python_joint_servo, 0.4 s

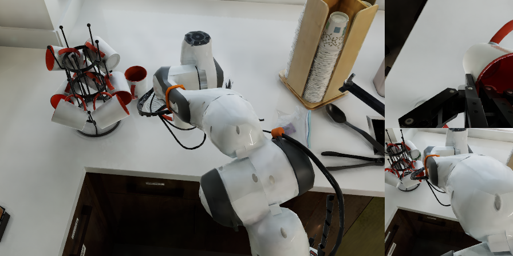R joints 2 17 -37 -104 14 123 75, 552 -332 209, 9 -1 -100, 89 -44 8, 5. Camera 19 321 1245, 37 -47 -80, -78 -62 0
arm.servo_j([0.031, 0.291, -0.644, -1.824, 0.248, 2.142, 1.305])
arm.gripper.move(0.005)

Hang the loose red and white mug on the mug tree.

arm.servo_j([0.063, 0.286, -0.674, -1.806, 0.202, 2.096, 1.358])
arm.gripper.move(0.000)
